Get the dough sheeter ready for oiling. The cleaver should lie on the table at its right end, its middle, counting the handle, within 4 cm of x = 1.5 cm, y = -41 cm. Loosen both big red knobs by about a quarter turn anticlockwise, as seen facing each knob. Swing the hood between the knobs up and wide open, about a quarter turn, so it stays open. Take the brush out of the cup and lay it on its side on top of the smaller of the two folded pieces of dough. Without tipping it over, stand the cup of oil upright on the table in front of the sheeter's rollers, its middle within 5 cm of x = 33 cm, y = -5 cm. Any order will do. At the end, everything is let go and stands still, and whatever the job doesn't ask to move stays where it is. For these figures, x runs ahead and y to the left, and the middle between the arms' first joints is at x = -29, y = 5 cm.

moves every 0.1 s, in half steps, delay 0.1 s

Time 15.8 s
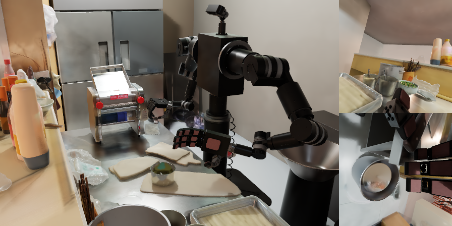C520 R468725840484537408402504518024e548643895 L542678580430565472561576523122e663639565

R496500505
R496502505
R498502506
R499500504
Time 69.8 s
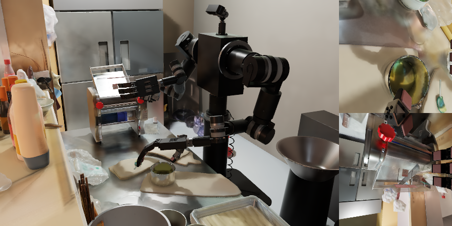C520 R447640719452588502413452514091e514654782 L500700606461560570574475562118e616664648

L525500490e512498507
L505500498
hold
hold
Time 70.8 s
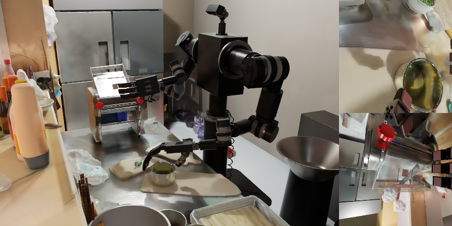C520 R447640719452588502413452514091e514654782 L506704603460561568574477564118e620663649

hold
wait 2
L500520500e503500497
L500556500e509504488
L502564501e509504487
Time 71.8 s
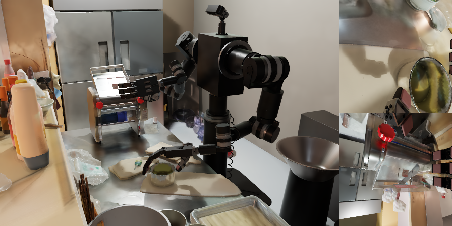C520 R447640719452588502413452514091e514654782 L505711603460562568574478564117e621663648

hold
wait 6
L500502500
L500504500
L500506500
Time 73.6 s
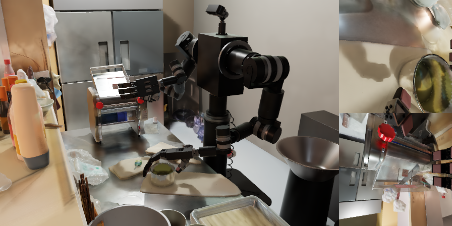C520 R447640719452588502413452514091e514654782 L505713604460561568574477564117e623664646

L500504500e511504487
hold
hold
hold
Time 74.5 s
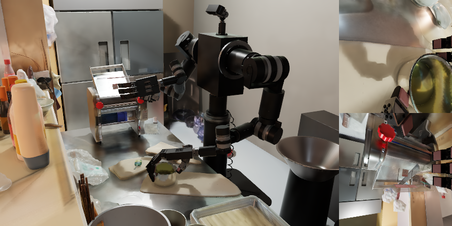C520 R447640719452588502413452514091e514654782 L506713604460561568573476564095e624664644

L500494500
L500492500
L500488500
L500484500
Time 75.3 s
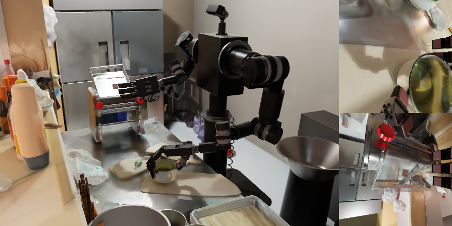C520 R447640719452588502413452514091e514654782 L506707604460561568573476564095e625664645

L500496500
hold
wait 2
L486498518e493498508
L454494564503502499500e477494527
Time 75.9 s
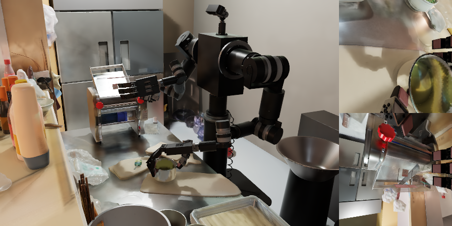C520 R447640719452588502413452514091e514654782 L505706605460562568573477564095e623664647

L419480617504504500500e459488546
L398454647501506503500e452482559
L396432653497508507500e452478559
L413424632494508510500e460480549
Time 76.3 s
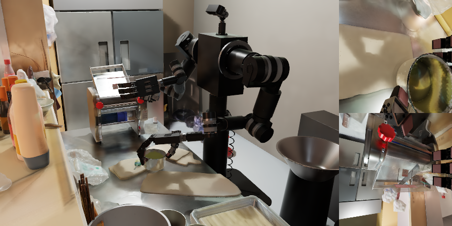C520 R447640719452588502413452514091e514654782 L485698633462560570576477561095e616661655

L445442586496504509500e475486531
L478474534e491494513
L495496507
hold
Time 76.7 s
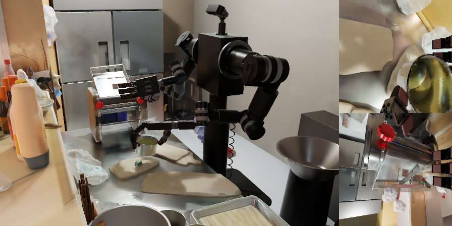C520 R447640719452588502413452514091e514654782 L478691644461560570578481560095e612659661

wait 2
L495502502e494500498
L482508508500502500500e484500498
L465514519499506502500e470498495
L448520529500506504500e458498492
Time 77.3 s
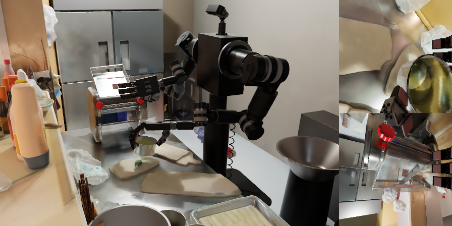C520 R447640719452588502413452514091e514654782 L476692646462560570579482559095e609659660

L436524538503506503500e448496491
L427526545503506503500e438492489
L421526549503506503500e432488489
L421526555504506501500e428484487
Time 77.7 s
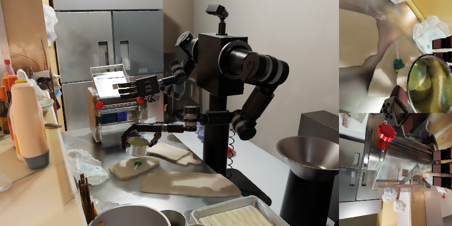C520 R447640719452588502413452514091e514654782 L459699656464559572582484554095e596657658

L424522559e426480486
L429520561503504499500e427476489
L437520564503504497500e427472489
L447518561502504494500e432470489
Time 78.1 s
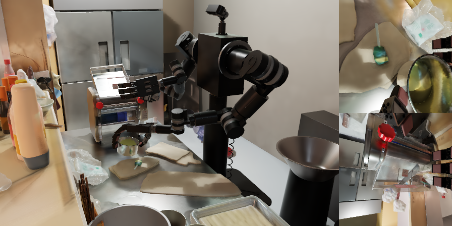C520 R447640719452588502413452514091e514654782 L444704668466558574584483552095e581652655

L458518559500504494500e437468491
L467514554500504494500e445468492
L477512549501504492500e453470493
L483510538498502493500e464474495
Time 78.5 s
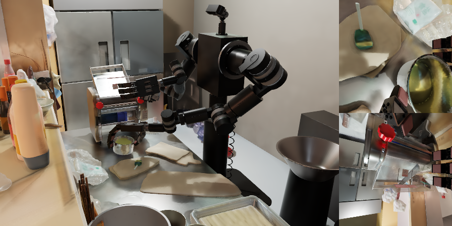C520 R447640719452588502413452514091e514654782 L438708679471560574584479550095e570647654

L489506528e474482496
L495502518501502498500e485490499
L499500508e494496500
hold
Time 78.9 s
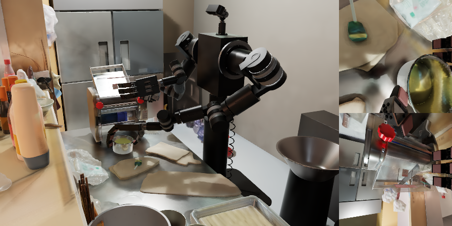C520 R447640719452588502413452514091e514654782 L436709684474561574584477549095e565643653

hold
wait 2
L500506500
L500510500
L501510498
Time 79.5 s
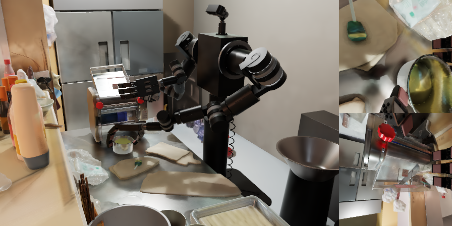C520 R447640719452588502413452514091e514654782 L436710684474562574584478549095e565643652

L501510498
L498510499
L498508499
L501506498e499510485
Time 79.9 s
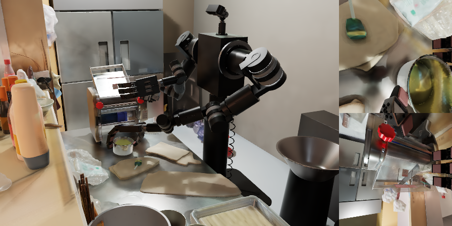C520 R447640719452588502413452514091e514654782 L436712684474562574584477549095e564643650

L501506498e500512483
L499506497
L498504499
L500504500
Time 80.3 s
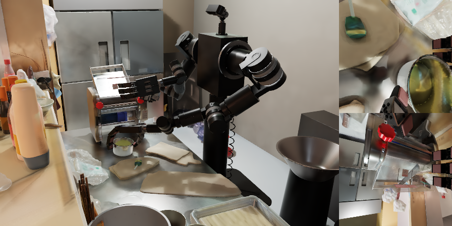C520 R447640719452588502413452514091e514654782 L436713684474562574584477549095e563644648

L500504500
L501504498
L499504497
L498506499
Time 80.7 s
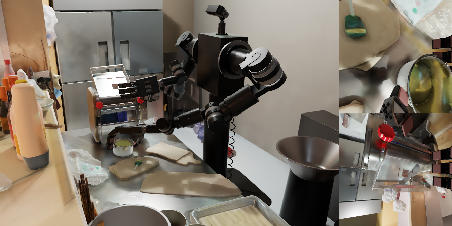C520 R447640719452588502413452514091e514654782 L436714684474562574585477548095e562644647

L500506500e496506488
L501506498e500508489
L501506498
L501506498
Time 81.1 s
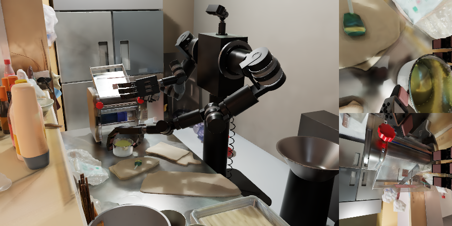C520 R447640719452588502413452514091e514654782 L436715684474561574585478548095e561644645

L501504498
hold
hold
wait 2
L501502498501498498523
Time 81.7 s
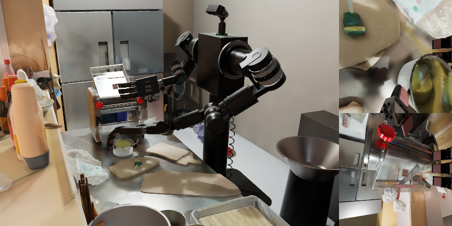C520 R447640719452588502413452514091e514654782 L436715684474561575585477548095e561644645

L503502499501498498523
L503500499500500500507
L504500500
L505500498
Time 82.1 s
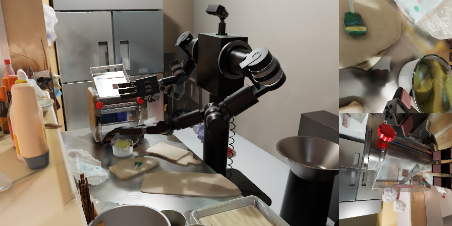C520 R447640719452588502413452514091e514654782 L436715684474561575584477549117e562644646

L505502498
L504500500
L506498500
L504498500
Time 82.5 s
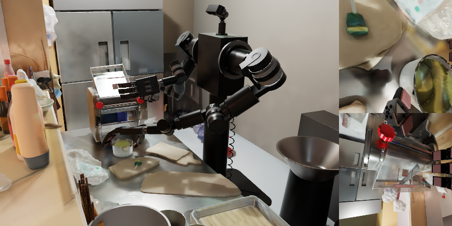C520 R447640719452588502413452514091e514654782 L437715684474561575584477549117e564646646

L505500498e510514491
L505500498e508512490
hold
hold
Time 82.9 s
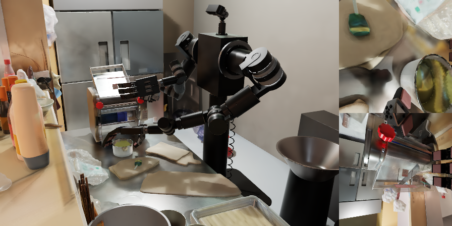C520 R447640719452588502413452514091e514654782 L438715684474561574584477549117e566648645

hold
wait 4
L500492500
L502484501
L503476499
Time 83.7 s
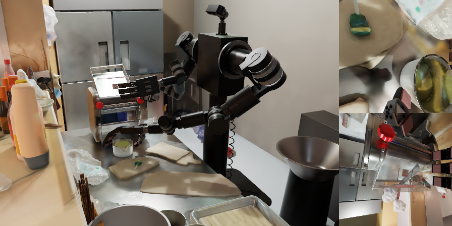C520 R447640719452588502413452514091e514654782 L438714684474561575584476549117e567649645

L501472498
L499480497
L503480499e514480559
L506474500
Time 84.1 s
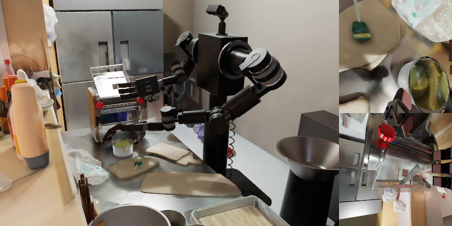C520 R447640719452588502413452514091e514654782 L439708684474562574584477549117e570649650

L506474500
L506474500
L504472500
L503478499
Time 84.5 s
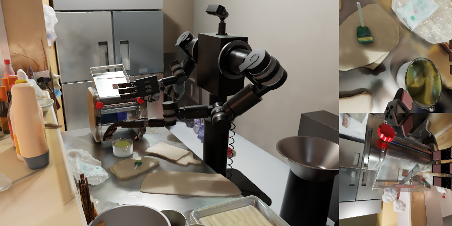C520 R447640719452588502413452514091e514654782 L440703684474561575584476549117e572647657

L501490498
hold
hold
hold
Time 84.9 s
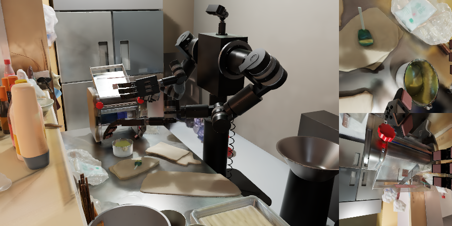C520 R447640719452588502413452514091e514654782 L440701683474562574584477549117e574648658

L503494499e504502501
L510480495501502503500e518508505
L521466484502504505500e532516506
L533460470504504506500e544520508
L545458455e551522511
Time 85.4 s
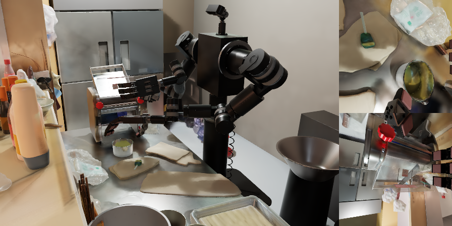C520 R447640719452588502413452514091e514654782 L443695681474560576586478546117e578650659

L558462443e556520511
L566470433497498497500e556518511
L566478433496496494500e550514510
L554484444495494496500e541510509
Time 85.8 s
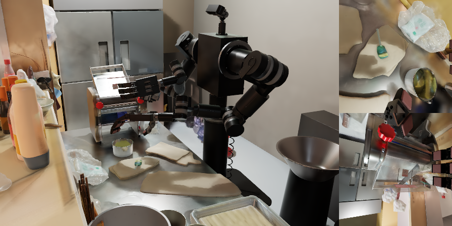C520 R447640719452588502413452514091e514654782 L456687670474560576586478547117e589654661

L535492464e526506506
L514500486e510502502
L501502496
hold
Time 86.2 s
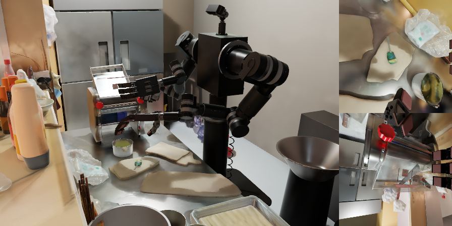C520 R447640719452588502413452514091e514654782 L462686664474562574584477549117e594655662

hold
hold
hold
hold
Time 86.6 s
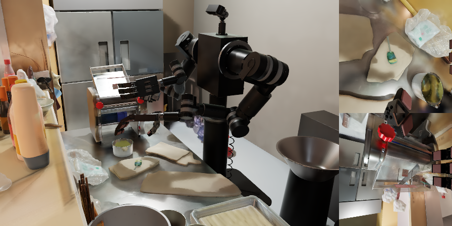C520 R447640719452588502413452514091e514654782 L462686664474562574584477549117e594655662

hold
hold
hold
hold
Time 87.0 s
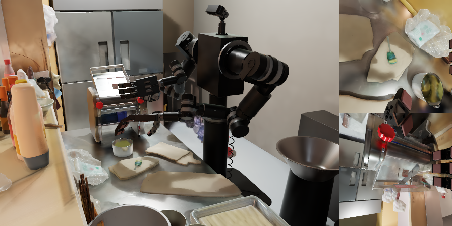C520 R447640719452588502413452514091e514654782 L462686664474562574584477549117e594655662

hold
hold
hold
hold
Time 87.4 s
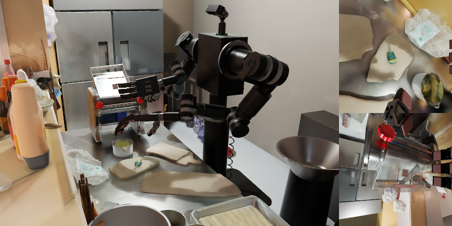C520 R447640719452588502413452514091e514654782 L462686664474562574584477549117e594655662

done
